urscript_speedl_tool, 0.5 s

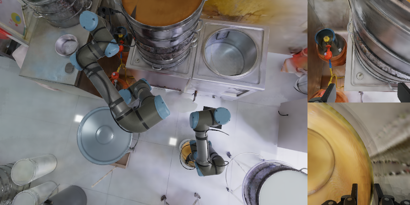R 224 1801 -412, -25 90 -36, -51 -44 -74, 27. L -302 775 575, 9 88 47, 98 -1 -17, 87. Camera 1296, -9 98 16, 100 9 0

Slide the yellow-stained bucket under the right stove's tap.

speedl(in_tool([0.001, 0.006, 0.008, 0.00, 0.00, 0.00]), a=5) # right
rq_move(178) # right
speedl(in_tool([0.000, 0.000, 0.000, 0.00, 0.00, 0.00]), a=5) # left
rq_move(1) # left
